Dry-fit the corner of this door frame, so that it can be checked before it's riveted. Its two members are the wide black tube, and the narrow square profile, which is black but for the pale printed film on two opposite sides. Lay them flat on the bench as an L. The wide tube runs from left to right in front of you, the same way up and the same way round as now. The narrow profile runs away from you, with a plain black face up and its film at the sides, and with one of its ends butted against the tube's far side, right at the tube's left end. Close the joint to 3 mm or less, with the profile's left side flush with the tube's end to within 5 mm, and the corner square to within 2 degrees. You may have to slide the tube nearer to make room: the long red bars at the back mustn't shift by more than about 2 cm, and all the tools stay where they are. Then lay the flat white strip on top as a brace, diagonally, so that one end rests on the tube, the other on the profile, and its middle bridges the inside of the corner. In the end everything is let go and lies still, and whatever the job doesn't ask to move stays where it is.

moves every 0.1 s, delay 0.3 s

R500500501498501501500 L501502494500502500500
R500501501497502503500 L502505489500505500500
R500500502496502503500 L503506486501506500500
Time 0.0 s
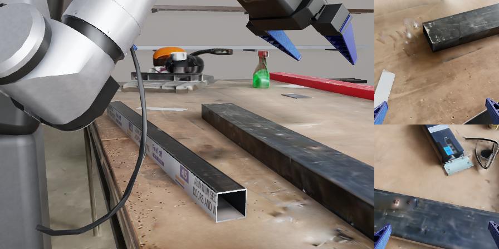C512 R550510400571559538546501411104e462510353 L458511570581557489489497401103e348469540

R501500502496502503500e506480487 L503505486501506500500
R501500503497501503500e505477485 L503506486500506501500e503513503
R500502501496501503500 L503506486500506501500e503515504
R500502502497502503500 L504504488501505500500
R500501502497502503500 L503505488501505500495
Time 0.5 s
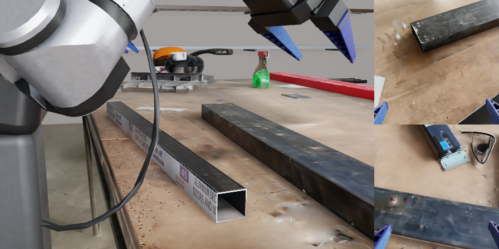C512 R550510401570565532543498410104e466504351 L458513565580558483481497402103e348470541

R500501502496502503500e506477490 L502505486500506500495
R501500502496502503500e506473488 L502506486500506500500e503513503
R500501501496501503500 L503505486500506500500e504515503
R500501502496502503500 L504505486501506500500
R500501502496502503500e509479497 L503506486501506500500
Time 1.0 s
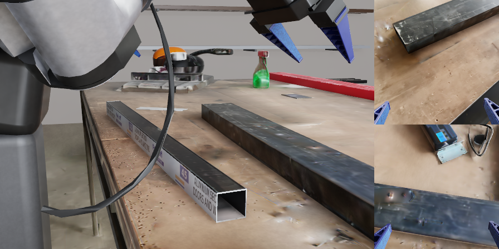C512 R550510402567570525540495408104e470496348 L459516558577559476472498404099e350475542

R501500502497501502500e506476494 L503505487500505500500
R500501501497502503500 L503505488500505501500e505513503
R500502502497502504500 L503505487501506501500e506515503
R500501502496502503500 L504504486501506499500
R500501502496502503500e508477500 L502505486501505500500
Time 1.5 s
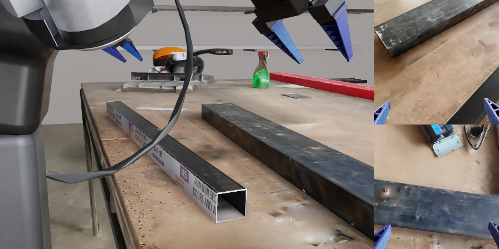C512 R550510402564575518537491407104e474486346 L461519552574560469462498407099e351479544

R501500502496502503500e507474499 L502506486500505500500
R501500500496502503500 L503506486500506500500e506511504
R499501501497501503500 L503505488501505500500e507513504
R500501502497502503500e507485504 L503504488501505500494
R500501503497502503500e508481504 L503505487500506501494
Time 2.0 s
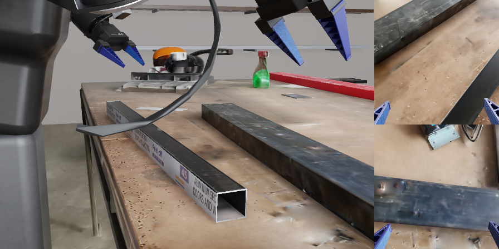C512 R550511403560579511534487407104e479478348 L462522545570560462453499411099e353483545

R501500501496502503500 L503505486500506501500
R500501502496502503500 L502506486501506500500e507512503
R500501503497502503500 L502506486501506500500e508515502
R500501502497502503500e507483506 L503505486500506500500
R501500501497502503500e505479504 L503504488500505500500
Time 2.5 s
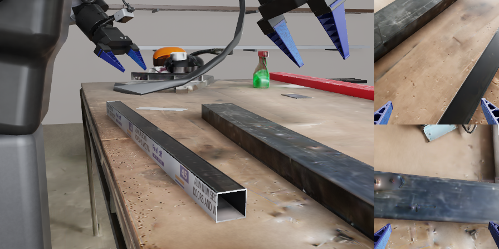C512 R550511404556583504531483407104e483472351 L463525538566561456445499416094e356486548

R501500499496502503500 L502505488501505500500
R500501501496502503500 L503505487501506500500
R500501503497502503500 L503505486501506500500e510511505
R501500502497502503500e506485509 L503505486501506500500e510513504
R501500501496502503500e505481508 L503505485500506500500
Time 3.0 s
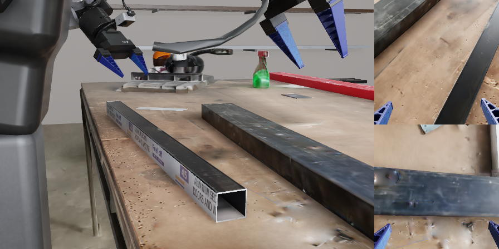C512 R550511404551586497529479407104e487467355 L464528532561562451437499422094e360490550

R501500500496503503500 L502506486500506500500
R500501502497502503500 L502505489501505500500
R500501502497502503500 L503504489501505500494
R500500501496502503500e504486509 L503505487501506500494e511509505
R500500502496502503500e504482509 L503505486501506500500e512511504
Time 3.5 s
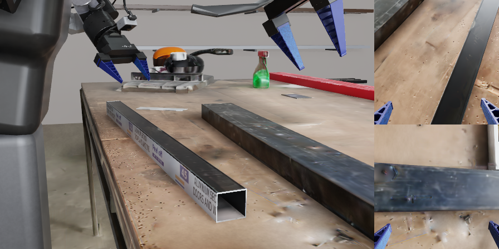C512 R550512405546588490527475407104e491462361 L465531525555563445430500429094e364494552

R501499500496502502500 L503505485500506500500
R500501502497502503500 L502505486500506501500
R500501502497503503500 L502505487501506501500
R500501501497502503500e503487510 L503505489501505500500
R500501501497502503500e502483510 L502505488500505500500e510508503
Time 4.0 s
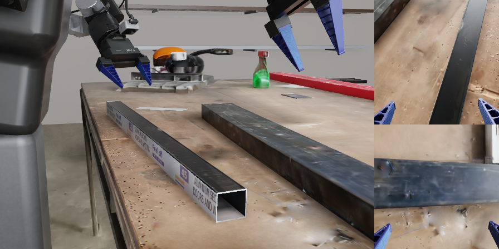C512 R550512406541590483525471408104e494458366 L466533518549564441423500436088e368497555

R501499499496503502500 L502505487500505500500e511509503
R501500502496502503500 L503505486500506500500
R500500502496502503500 L503505486501506500500
R500500501496502503500e502487513 L503505488501505500500
R500501501497502503500e501484512 L502505488500505500500
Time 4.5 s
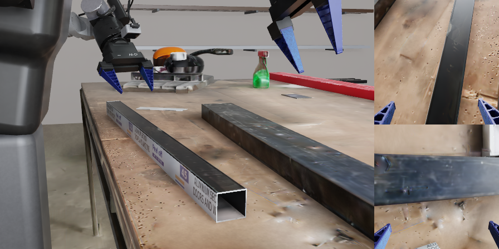C512 R550512407535591476523467409104e496454372 L467536512543565437417500444088e374499558

R502499500497502502500 L502505489500505500500
L502503493501503500500
R500500501498501502500 L502502494501503500494
R499500501498502502500e500488510 L502502493500504500494e510507501
R499501501498502502500e499485510 L502503493500503500500e509508500
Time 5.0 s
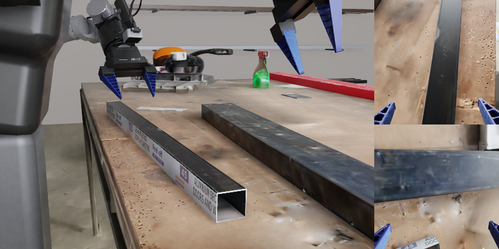C512 R550512408530591470522463410104e498450378 L468539506537565434413500451088e379500560

R502499498497501501500 L502503493500503500500
R501500500 L501503493501503500500
R500500501498501501500 L501503495
Re499489510 L501502494500502500500
R500500501499501502500e498487509 L501501495500503500500
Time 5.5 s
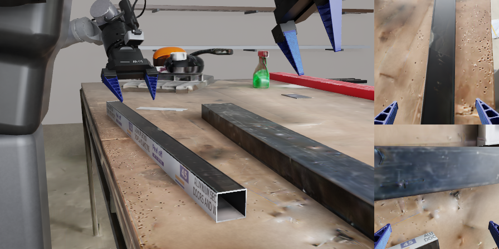C512 R550512408526590466521461411104e498446382 L469540503533566432410499456083e383502561

R501498498 L501501496
R500500500499501501500 L501502497500502500500
L501502497
R500500501499500501500e499493507 L501501497
Re498491508 L501501497501501500500
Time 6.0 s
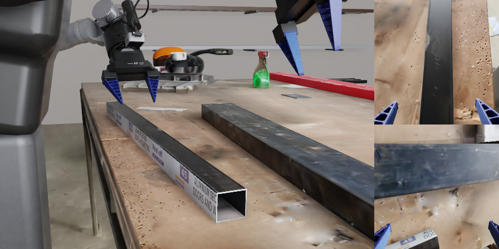C512 R550512408523590464521459411104e498443386 L469541500530566431409500460083e386503562

R501499500498501500500 L501501496501502500500
L501501497e505506498
L501501497500502500500e504506497
R501500500499501501500 L501501497
L501501497
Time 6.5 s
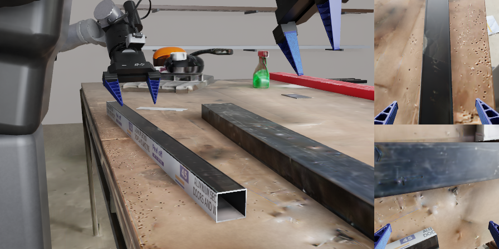C512 R550512409522590462521458412103e498442388 L469542499528567431408499462083e388503562

R500500501498501501500 L501501497500501500500
Re499495508 L501501497
Re499495506 L501501498500501500500
hold
hold
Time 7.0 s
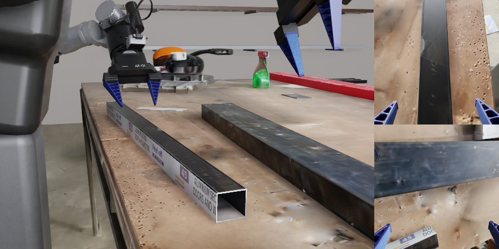C512 R550513409521590461520457412104e498442390 L469543497527567430407499464083e390505562

hold
hold
hold
hold
hold
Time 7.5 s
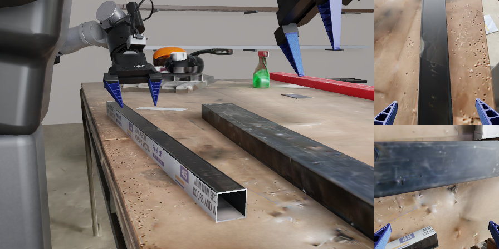C512 R550512409521589460520456412104e498441391 L470543497526567430407499464083e390505562

L501505497
L503510494
L504511492
L504511492
L503511492
